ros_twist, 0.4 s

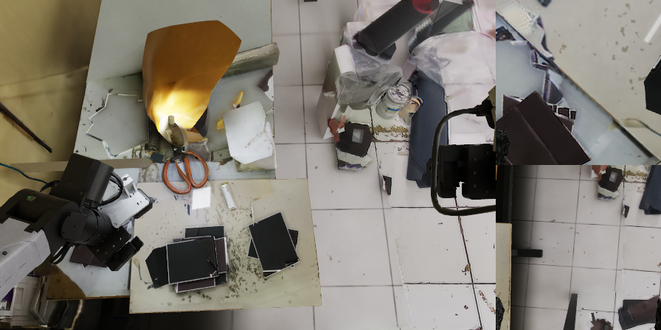R 271 -348 305, 46 3 -89, 1 -100 -2, 94. L 252 213 77, 13 -10 -99, -73 -69 -2, 94. Camera 74 -30 799, 40 -2 -92, -4 -100 0

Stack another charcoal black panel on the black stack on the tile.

right_twist: {linear: {x: 0.000, y: 0.000, z: 0.000}, angular: {x: 0.00, y: 0.00, z: 0.00}}
right_gripper: {position: 0.094}
left_twist: {linear: {x: -0.037, y: -0.126, z: 0.036}, angular: {x: -0.03, y: -0.02, z: -0.64}}
left_gripper: {position: 0.094}
